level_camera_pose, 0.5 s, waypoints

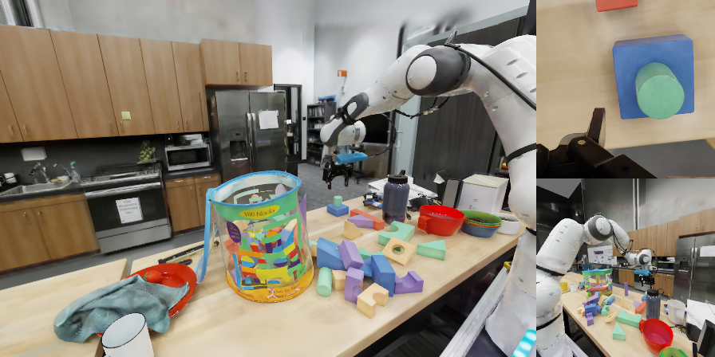R 314 340 985, 1 100 -1, -96 1 -29, 88. Camera 469, -2 27 96, 100 6 0
R578585496501600499404501471088

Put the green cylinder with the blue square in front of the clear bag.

R579601498501600499404500470088
